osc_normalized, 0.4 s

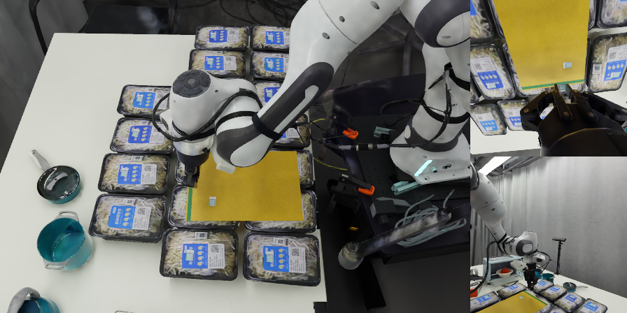R 608 154 134, 6 2 -100, 9 100 3, 25. Camera 485 667 1036, 2 -54 -84, -100 -4 0

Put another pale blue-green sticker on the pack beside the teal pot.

[0.649, 0.286, -0.033, -0.015, -0.155, 0.064, 0.99]
